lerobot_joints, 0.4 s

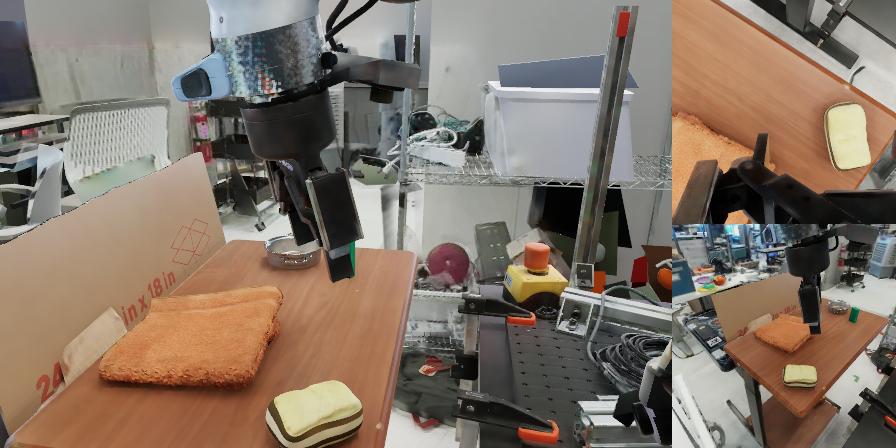R joints 16 16 9 -118 -10 120 -7, 484 206 161, -17 -17 -97, -61 79 -3, 88. Camera 336 707 363, 25 -92 -30, -97 -26 0
{"j1.pos": 16.1, "j2.pos": 15.8, "j3.pos": 9.3, "j4.pos": -117.7, "j5.pos": -9.7, "j6.pos": 120.1, "j7.pos": -6.6, "grip.pos": 100}

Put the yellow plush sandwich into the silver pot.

{"j1.pos": 20.0, "j2.pos": 29.6, "j3.pos": 10.2, "j4.pos": -101.3, "j5.pos": -10.4, "j6.pos": 111.0, "j7.pos": -6.2, "grip.pos": 100}
